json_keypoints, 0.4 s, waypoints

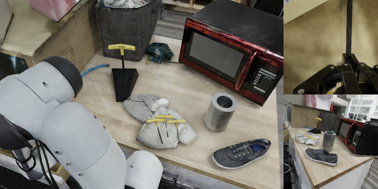R 176 473 -96, 15 24 -96, -89 46 -2, 9. Camera -151 -93 854, 62 22 -76, 33 -94 -1
{"arm": {"points": [158.4, 443.8, 18.7, 188.7, 466.4, -96.1, 163.1, 479.7, -96.6]}}

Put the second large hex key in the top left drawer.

{"arm": {"points": [174.8, 461.9, -15.9, 204.7, 482.1, -130.8, 187.0, 491.4, -132.0]}}
